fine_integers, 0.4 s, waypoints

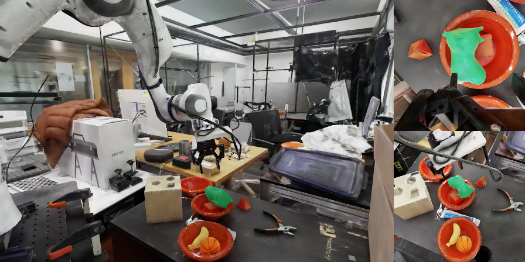R 654 40 194, 8 -13 -99, -94 33 -12, 70. Camera 153 -585 525, 56 80 -21, 82 -58 -2
65433,4020,19352,17936,-25600,2322,6986

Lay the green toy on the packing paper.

67452,2754,15536,19648,-24646,2992,7022
